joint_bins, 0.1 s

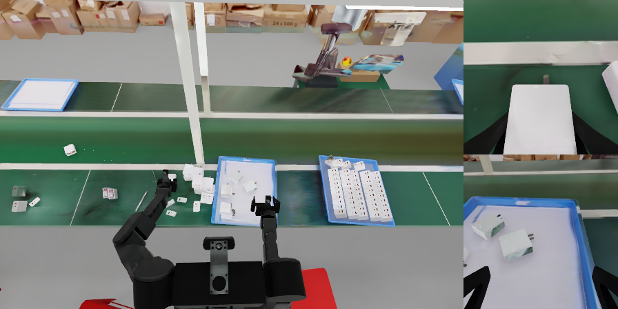R joints 4 4 -1 -106 -5 -1 31, 447 -223 116, 94 0 -33, 0 -100 -2, 99. L joints 38 -31 -54 58 57 16 -16, 616 302 20, 81 -2 -59, -3 -100 0, 55. Camera -116 -16 1338, 57 -3 -82, -2 -100 2

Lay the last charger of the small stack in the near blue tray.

128 128 128 128 128 128 128 252 127 125 129 134 129 130 126 132
